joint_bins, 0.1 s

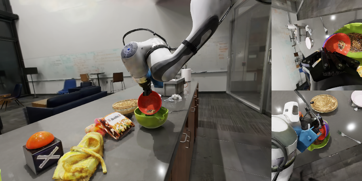R joints 28 20 9 -106 -66 117 27, 633 243 192, 58 -56 -60, -44 41 -80, 6. Camera -17 615 341, 90 -39 -19, -41 -91 -8

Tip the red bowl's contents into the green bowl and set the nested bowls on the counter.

134 130 128 125 118 118 137 0
